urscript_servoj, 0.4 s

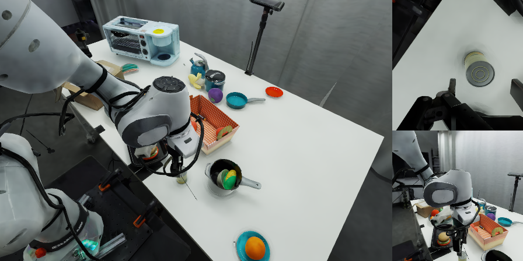R joints -17 -12 -3 -163 -1 152 38, 343 -126 103, 1 0 -100, 84 54 0, 71. Camera 99 -391 698, 51 41 -75, 62 -78 0
servoj([-0.2995, -0.2029, -0.0577, -2.8409, -0.0235, 2.6548, 0.6654])
rq_move(51)

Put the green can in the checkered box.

servoj([-0.2998, -0.1901, -0.0596, -2.8343, -0.0341, 2.6590, 0.6741])
rq_move(53)
